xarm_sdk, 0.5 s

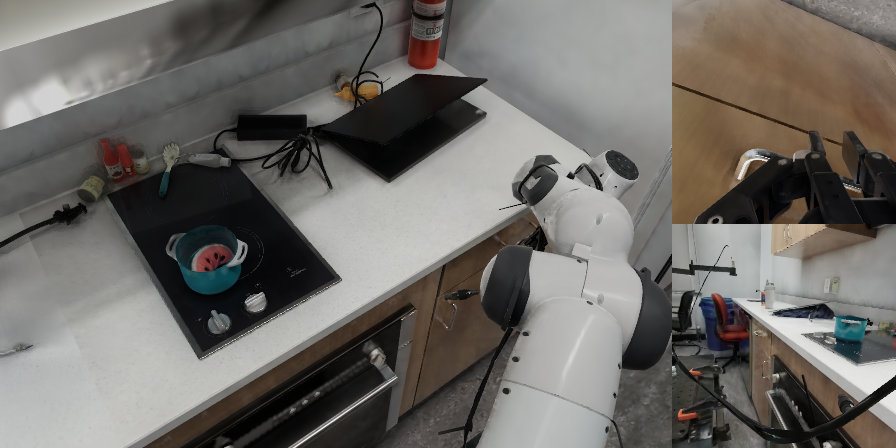R 439 -661 73, 30 3 -95, -36 93 -9, 21. Camera 5 185 1077, 55 -39 -74, -57 -82 0
arm.set_servo_cartesian([439.1, -661.2, 73.4, -174.5, 16.9, -157.0])
arm.set_gripper_position(207)

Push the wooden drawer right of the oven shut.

arm.set_servo_cartesian([412.8, -663.2, 129.7, -174.3, 17.0, -156.8])
arm.set_gripper_position(210)
